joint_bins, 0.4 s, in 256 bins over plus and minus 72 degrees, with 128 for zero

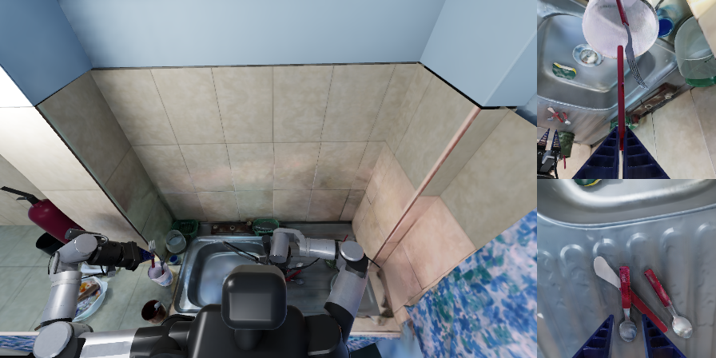R joints -85 -53 70 -114 -85 90 -91, 321 -118 75, 1 0 -100, 99 -14 1, 27. L joints 32 94 49 -81 129 88 -20, 324 449 248, 29 -44 -85, 85 53 1, 6. Camera -111 -69 1156, 70 1 -71, 0 -100 -2

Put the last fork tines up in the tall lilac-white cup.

136 133 136 133 140 120 125 66 131 120 112 117 124 105 129 0
